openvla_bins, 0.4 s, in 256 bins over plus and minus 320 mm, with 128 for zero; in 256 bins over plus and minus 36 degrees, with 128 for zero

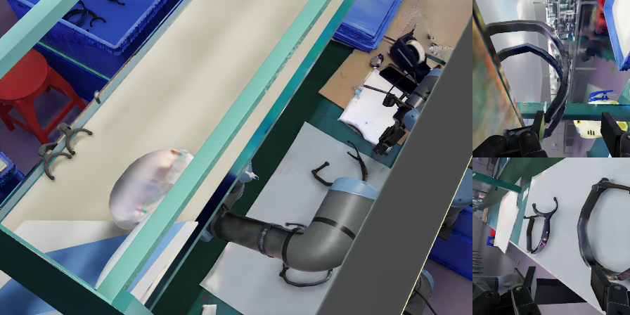R 471 -21 1565, -63 77 10, 5 -8 100, 54. L -280 56 1275, -100 8 -3, 1 43 90, 55. Camera 1555, 0 -43 -90

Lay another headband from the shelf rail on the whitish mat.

128 128 128 128 128 128 158 102 122 130 127 155 116 158
